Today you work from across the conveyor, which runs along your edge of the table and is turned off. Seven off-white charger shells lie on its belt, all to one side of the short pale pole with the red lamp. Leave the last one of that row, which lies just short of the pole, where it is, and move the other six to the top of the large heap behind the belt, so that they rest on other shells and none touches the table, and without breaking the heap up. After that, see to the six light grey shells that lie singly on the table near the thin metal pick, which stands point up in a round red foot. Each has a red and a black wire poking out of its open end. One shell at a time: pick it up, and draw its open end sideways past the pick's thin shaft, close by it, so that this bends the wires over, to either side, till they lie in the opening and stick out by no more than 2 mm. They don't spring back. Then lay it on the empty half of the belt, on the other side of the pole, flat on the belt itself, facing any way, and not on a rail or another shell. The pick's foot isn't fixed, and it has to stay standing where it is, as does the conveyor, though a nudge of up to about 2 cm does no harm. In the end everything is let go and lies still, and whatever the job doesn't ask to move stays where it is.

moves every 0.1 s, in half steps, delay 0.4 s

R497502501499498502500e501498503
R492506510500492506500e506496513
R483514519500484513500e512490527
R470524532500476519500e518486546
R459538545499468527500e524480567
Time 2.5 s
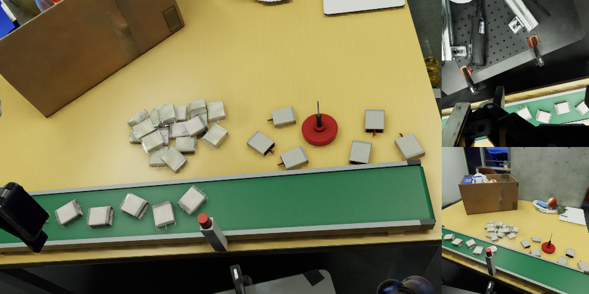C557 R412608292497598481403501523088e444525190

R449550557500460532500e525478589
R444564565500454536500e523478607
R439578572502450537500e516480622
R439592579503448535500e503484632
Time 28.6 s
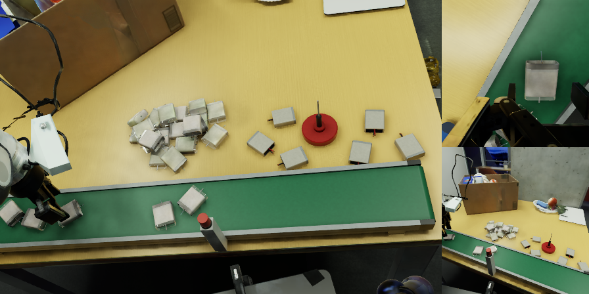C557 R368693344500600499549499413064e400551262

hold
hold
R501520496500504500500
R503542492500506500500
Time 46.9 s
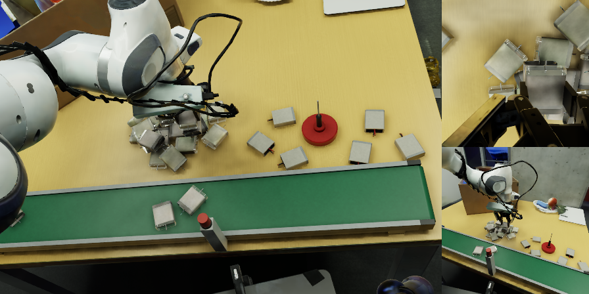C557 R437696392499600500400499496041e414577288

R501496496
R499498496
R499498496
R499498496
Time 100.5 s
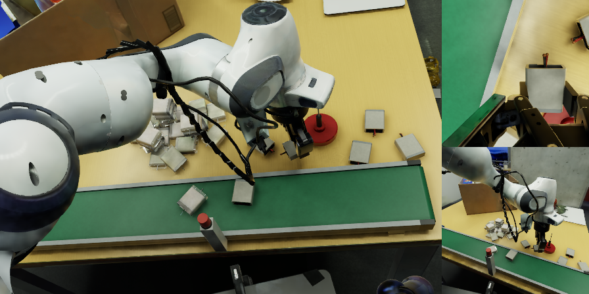C557 R497700370507599489465513593041e427580293

R584496639500404506490
R555516618501424504490
R523526593499440502490
R492558561500456500490
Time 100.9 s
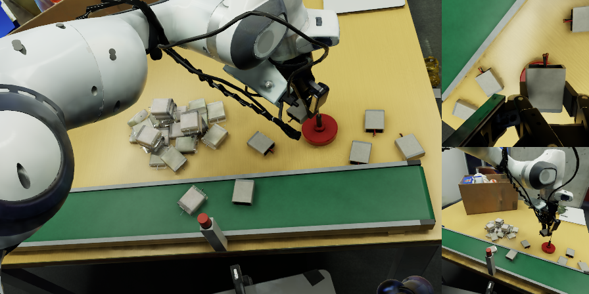C557 R504679382510599493426512566041e434574293

R475582542500464500490
R478588528500474500490
R492584525503480499490
R504556525504486499490
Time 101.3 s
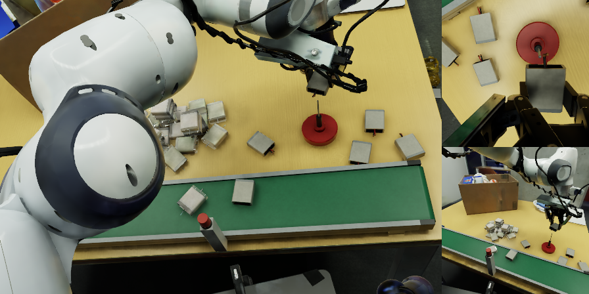C557 R511681394509599495410511542041e446582296

R508530526506490502490
R508510526508490503490
R505500527509492503490
R502500524507492504490
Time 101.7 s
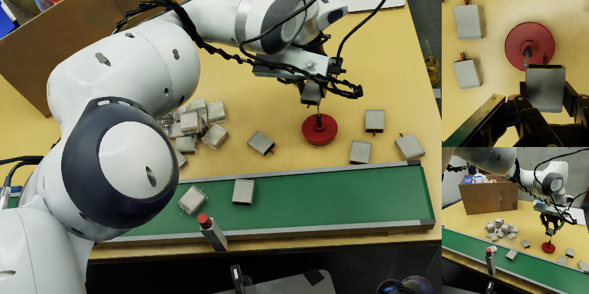C557 R507693394511599493407513534041e447589298

R500502523507492504490
R500502519507494504490
R502504513506496502490
R500504506
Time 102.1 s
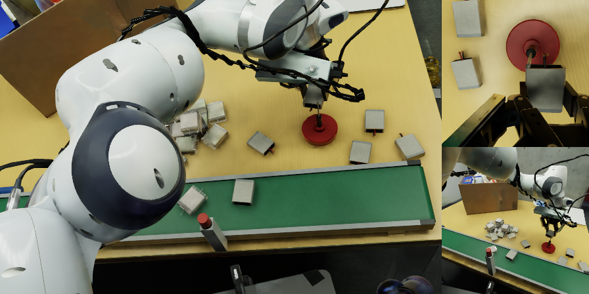C557 R508694395511599494407513533041e448591298

R497502503
R496502501
hold
hold
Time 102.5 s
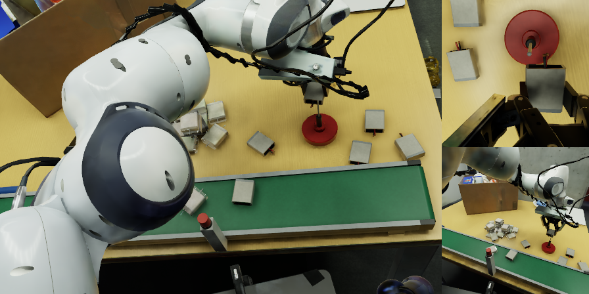C557 R509694397510599497406511531041e449591298

hold
hold
R499502489498502499490
R498506480498504499490
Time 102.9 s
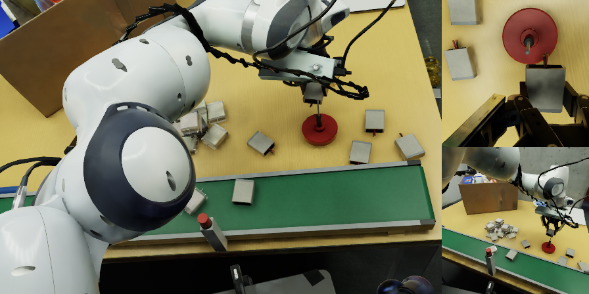C557 R508694398510600497405510531041e449591298

R503504473
R506502470
R514498471
R518492472
R522488474
R524484474
R520484473
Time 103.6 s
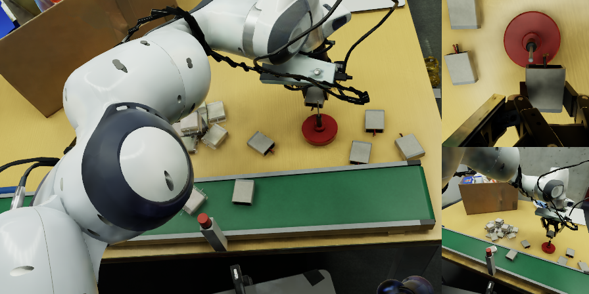C557 R509696396510599497406510532041e449591298

R517484470
R511484474
R505486479
R499486483
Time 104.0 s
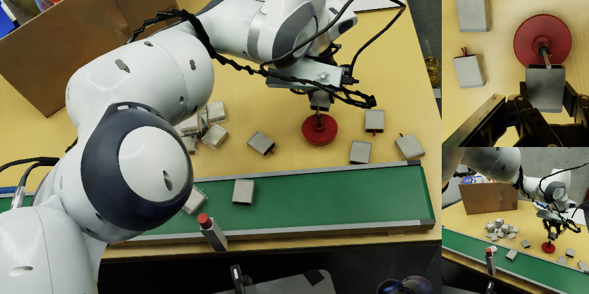C557 R512696394511599497406511532041e449591298

R499486485
R498486487
R498486487
R498486487
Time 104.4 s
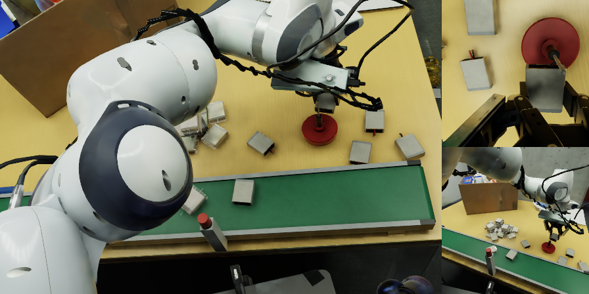C557 R514696393511599497406511532041e449590298

R495490490
R496494494
R497498497
hold
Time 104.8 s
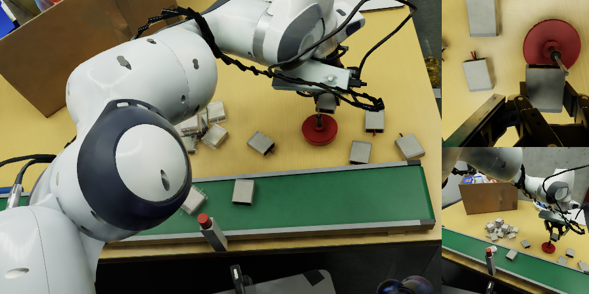C557 R514695392510599497406511532041e449589298

hold
R502504501
hold
hold
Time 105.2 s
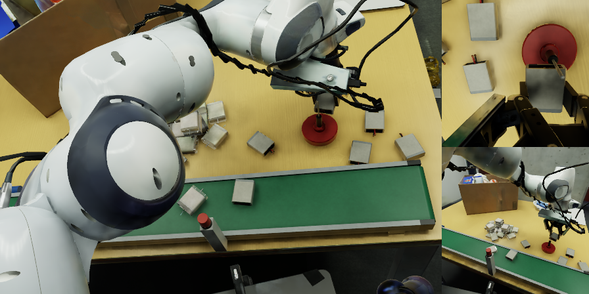C557 R513694391509599496406510533041e448587297

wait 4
R514502496
R526502492
R543502485
R555502481
R581502468
R601502458
R585494432502496501490
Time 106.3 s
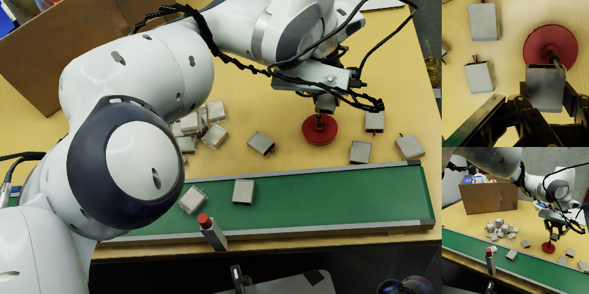C557 R515694390510599496406510533041e449587297

R560488411502494501490
R490482387504488501490
R426474369503484503490
R366472366502478505490
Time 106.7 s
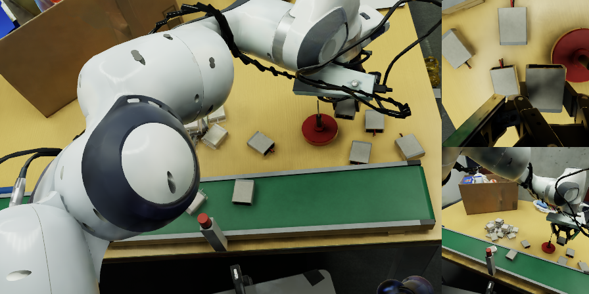C557 R528695383510599495406511532041e451585297

R328472365501474504490
R314474369502474505490
R316476371502474505490
R323476374504476506490
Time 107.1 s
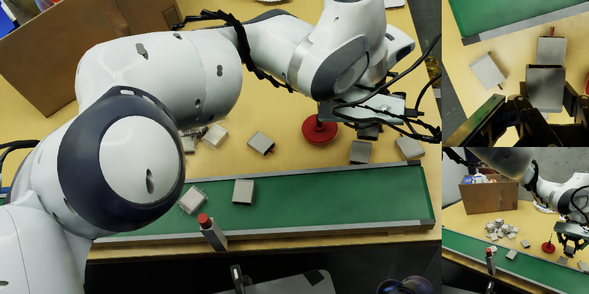C557 R528695368512599496404513525041e446576294

R333476377504478506490
R360490397504486506490
R384506418506490506490
R430520453506496506490
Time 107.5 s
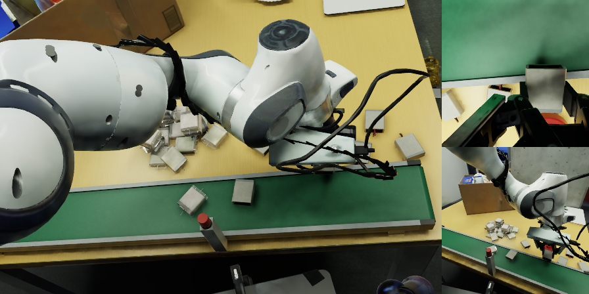C557 R502695351513599496401513511041e430560285

R464528481507498504490
R490516503507500504490
R502504518508502503490
R507496522508502503490
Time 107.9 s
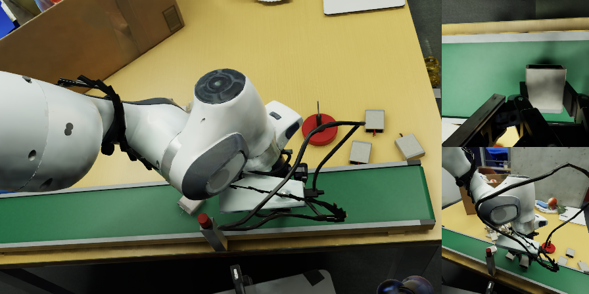C557 R482698336512599497401512504041e422552277

R507492523506502502490
R504494525506502502490
R502494524506502502490
R502494524506502502490
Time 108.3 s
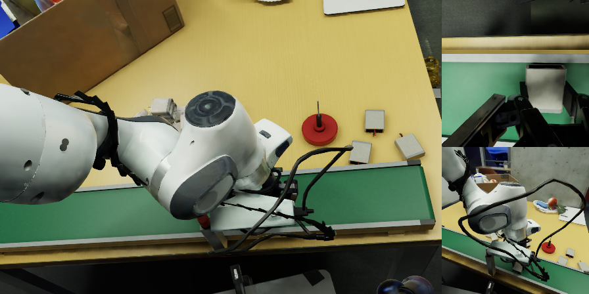C557 R480700333511599497401512503041e421551276

R500494519
R500496513
R498496506
R496498501
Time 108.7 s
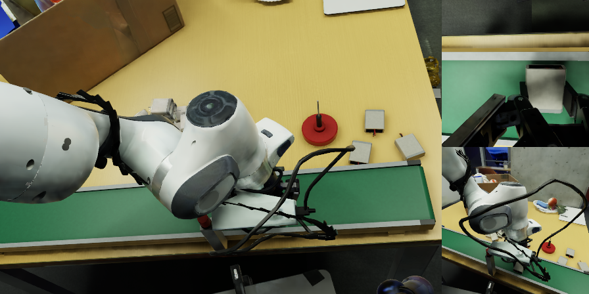C557 R481700335512599498401512504041e422551277

R496498499
R497500497
R497500497
R499500496
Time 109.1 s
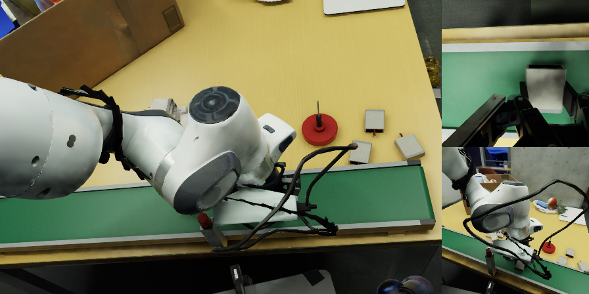C557 R481700337511599500401511505041e423551277

R499500496
R499500496
R499500496
R499500496
R499500496
R499510496
R499520497
R501518498500500500514
R504516501500500500509
R509512503501500498509
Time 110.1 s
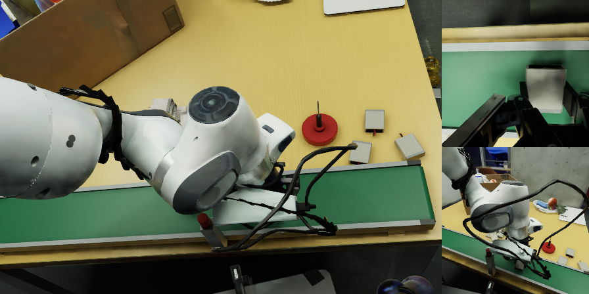C557 R481700336511599499401511505041e423551277

R509510503
R509508505
R507508504
R507508504
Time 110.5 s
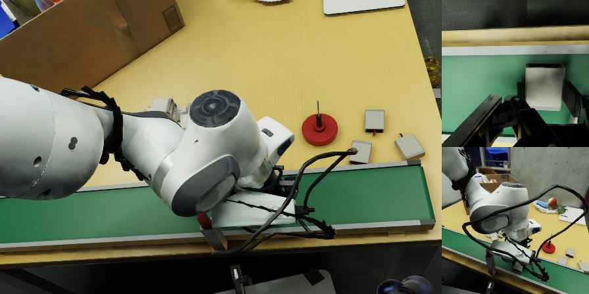C557 R480701336509600499401509505050e423551277

R508506503
R505506504
R505504504
R502502505
